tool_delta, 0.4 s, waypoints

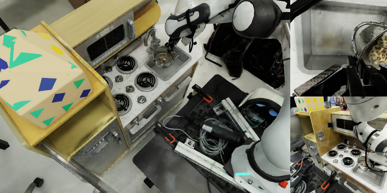R 144 897 753, -13 99 -4, -64 -12 -76, 7. Camera 976, 0 89 45, 100 0 0

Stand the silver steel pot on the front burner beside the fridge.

R523676500502498524493
